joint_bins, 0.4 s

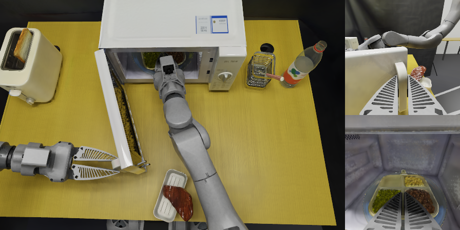R joints -42 -1 -24 -76 17 -36 -14, 660 -21 90, 89 19 -43, 21 -98 0, 4. L joints 56 71 31 -99 -52 -7 -71, 256 94 182, -4 -95 -31, -100 4 0, 23. Base. Camera 205 -84 797, 31 4 -95, 2 -100 -3

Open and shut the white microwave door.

129 129 127 136 127 135 129 0 128 128 128 128 128 128 128 0 128 128 128
